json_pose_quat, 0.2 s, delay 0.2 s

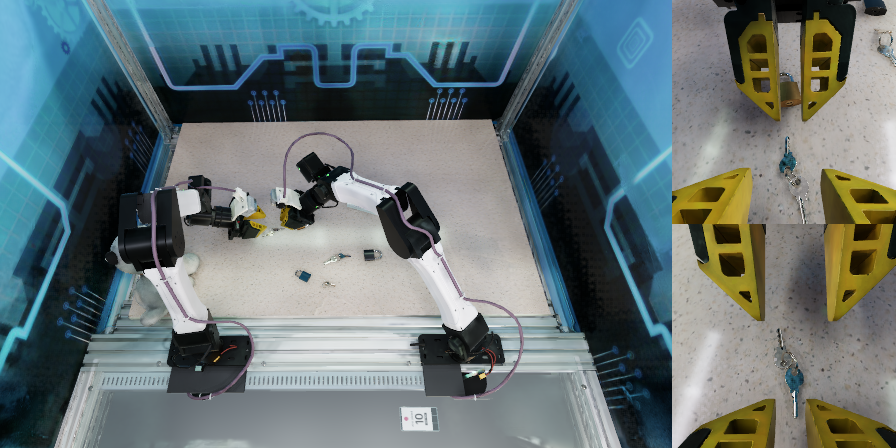R 348 143 44, -18 73 -66, 98 19 -5, 12. L 341 205 55, 16 -85 -50, -98 -19 2, 34. Camera -190 -7 946, 51 0 -86, -1 -100 -1
{"right": {"position": [0.348, 0.143, 0.044], "rotation": [0.333, -0.587, -0.696, -0.244], "gripper": 0.012}, "left": {"position": [0.341, 0.205, 0.055], "rotation": [0.325, 0.669, -0.547, 0.383], "gripper": 0.034}}

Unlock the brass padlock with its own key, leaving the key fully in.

{"right": {"position": [0.348, 0.145, 0.042], "rotation": [0.323, -0.584, -0.701, -0.252]}, "left": {"gripper": 0.035}}
